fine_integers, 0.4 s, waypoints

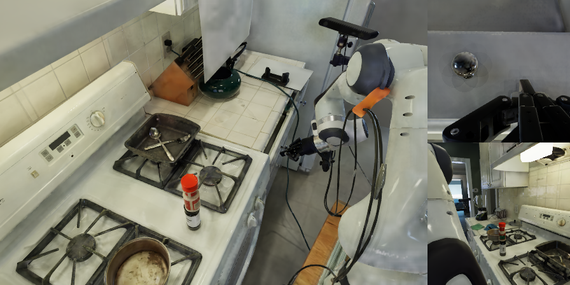R 394 -433 -95, 69 14 -71, -20 98 -1, 0. Camera 155 390 777, 42 -57 -71, -80 -60 0
39376,-43316,-9457,-2450,23448,932,0

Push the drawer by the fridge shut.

43500,-42874,-9433,-2348,23434,936,0
